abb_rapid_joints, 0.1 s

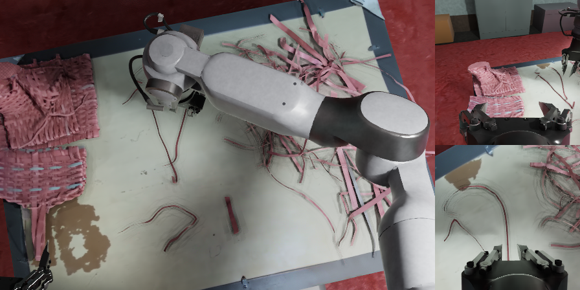R joints -1 80 -50 63 150 -10 80, 514 15 62, 0 0 -100, -47 -88 0, 25. L joints 120 -72 -69 -137 -28 29 29, 297 324 239, 79 -21 -57, -25 -97 2, 88. Camera 133 24 1358, 23 -5 -97, -20 -98 0
T_ROB_R: MoveAbsJ [-0.7,79.6,-49.6,63.2,150.5,-9.9,80.4], vmax, fine, tool0;
T_ROB_R: g_MoveTo 24.8;
T_ROB_L: MoveAbsJ [120.1,-71.5,-69.3,-136.7,-27.7,29.0,29.2], vmax, fine, tool0;
T_ROB_L: g_MoveTo 87.8;

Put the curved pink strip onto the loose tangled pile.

T_ROB_R: MoveAbsJ [-1.7,80.4,-50.1,61.1,149.6,-9.9,78.7], vmax, fine, tool0;
T_ROB_R: g_MoveTo 24.5;
